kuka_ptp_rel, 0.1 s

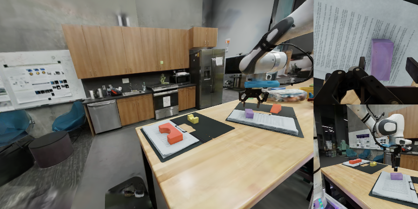R joints -25 0 -19 -131 -1 132 20, 372 -361 87, -1 0 -100, 90 44 -1, 63. Camera 152 499 369, 81 -51 -30, -56 -82 -10

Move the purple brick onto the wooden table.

PTP_REL {A1 -0.11, A2 0.40, A3 -0.09, A4 0.25, A5 0.33, A6 0.21, A7 -0.01}
GRIP(62.7)
